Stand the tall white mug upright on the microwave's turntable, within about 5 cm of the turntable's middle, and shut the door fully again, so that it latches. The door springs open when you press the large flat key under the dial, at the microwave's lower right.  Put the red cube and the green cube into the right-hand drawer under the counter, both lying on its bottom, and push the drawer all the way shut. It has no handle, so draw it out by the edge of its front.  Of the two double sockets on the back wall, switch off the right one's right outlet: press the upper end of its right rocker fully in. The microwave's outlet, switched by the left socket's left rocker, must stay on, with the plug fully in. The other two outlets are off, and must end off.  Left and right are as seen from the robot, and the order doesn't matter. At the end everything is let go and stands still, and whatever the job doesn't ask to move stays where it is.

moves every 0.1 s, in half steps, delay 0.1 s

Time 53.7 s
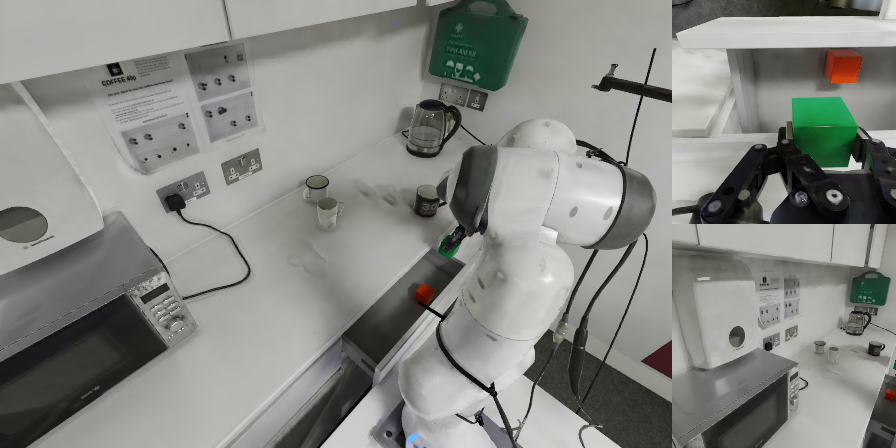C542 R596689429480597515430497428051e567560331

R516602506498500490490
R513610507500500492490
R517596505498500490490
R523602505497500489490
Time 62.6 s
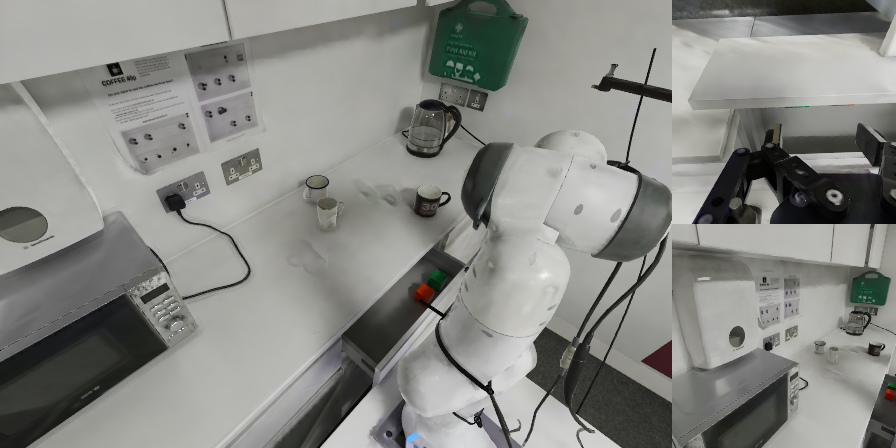C542 R611695414464587533429497430072e571561330

R518584487529496521500
R515580495525496517500
R521592495522496515500
R520596499522498518500
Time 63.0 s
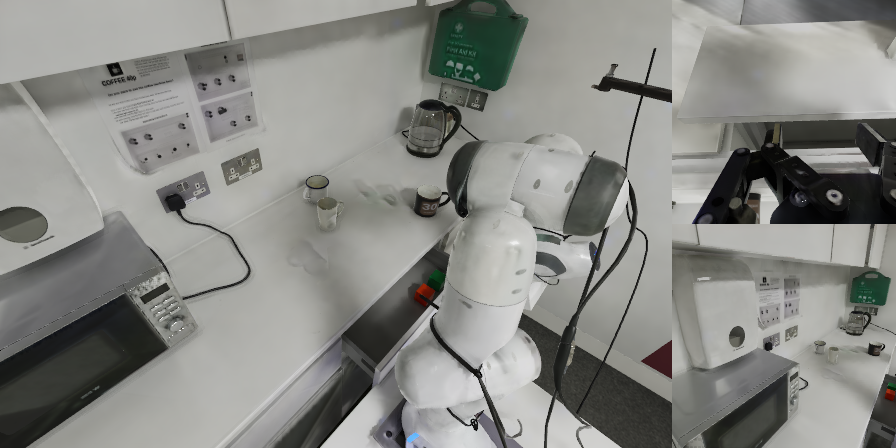C542 R612703411452575546429498429072e571565344

R509586508520498516500
R506576511516498512500
R496556519512500505500
R488536527507500501500
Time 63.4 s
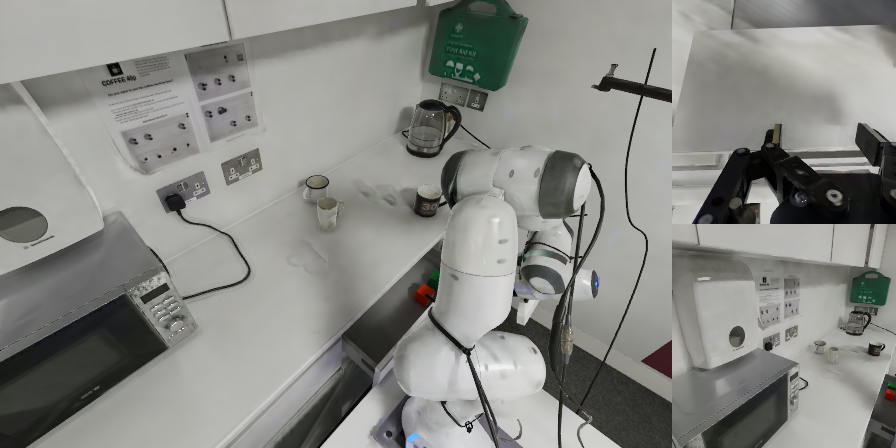C542 R612713411445566551430498428072e575575359

R481520532506500500500
R476510532
R465508541
R454508550
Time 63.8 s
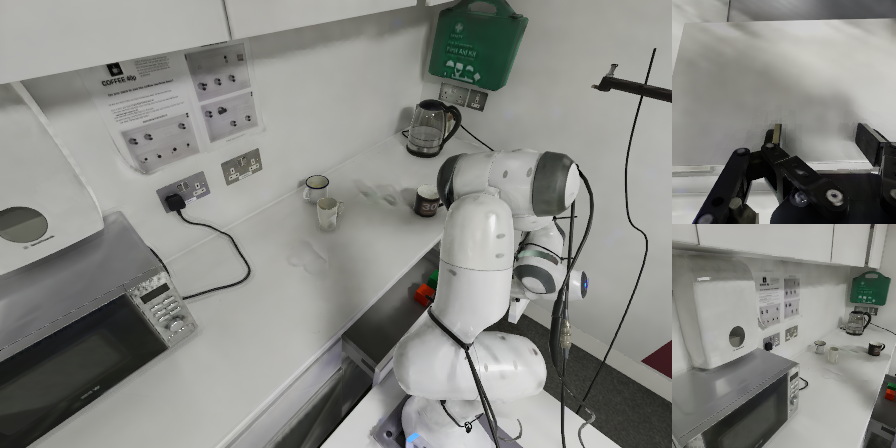C542 R609716415443564552431498428072e575578363

R435506568
R421506577
R413504583
R413502580
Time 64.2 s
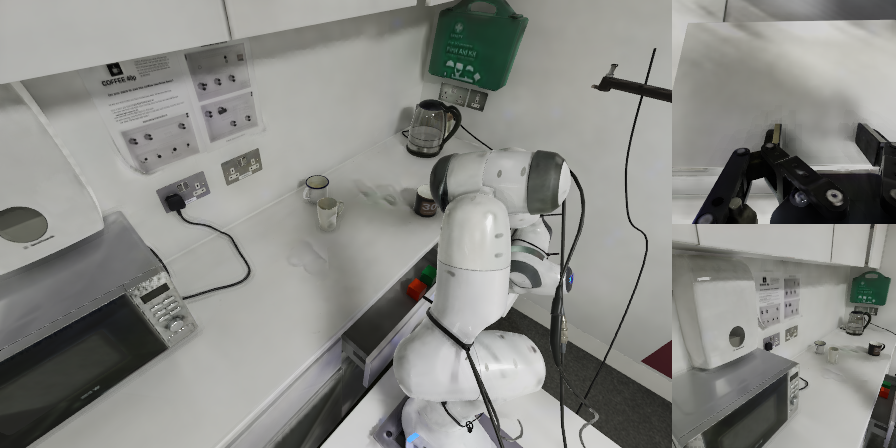C542 R603717422444564553431499428072e572578364

R434500559
R444498549
R456496539500506497500
R470496529500508497500
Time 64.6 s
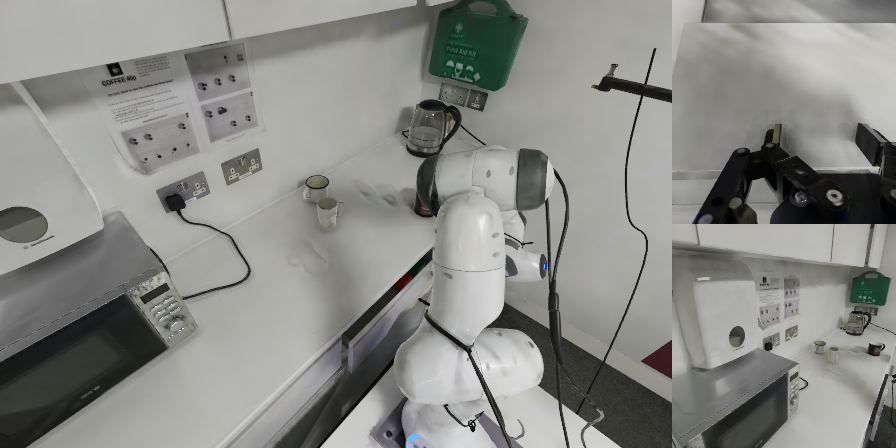C542 R591717433442563552432499426072e566579366

R477496522498508496500
R481496518498506496500
R482496516500506497500
R482496516500506497500
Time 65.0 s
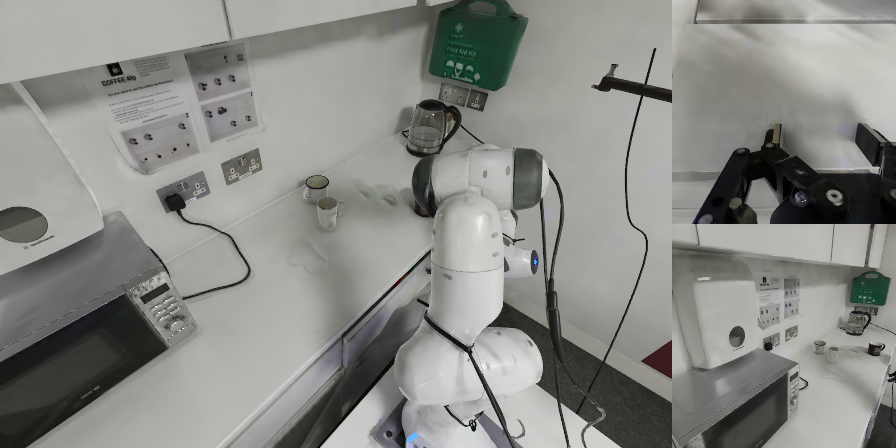C542 R588717436443564552432499427072e565579366

R482496516500506497500
R481496518500506497500
R480496519500506497500
R480496519500506497500
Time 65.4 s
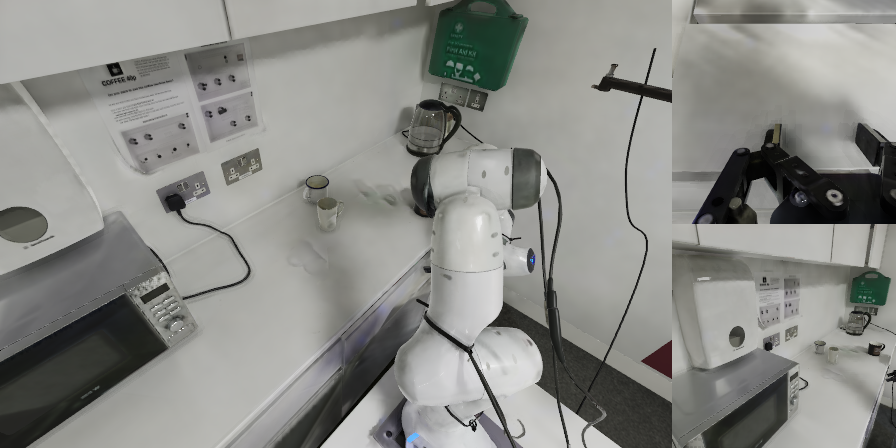C542 R586717438443564552432499427072e564579366

R480496519500506497500
R480496519
R484496515
R489496512
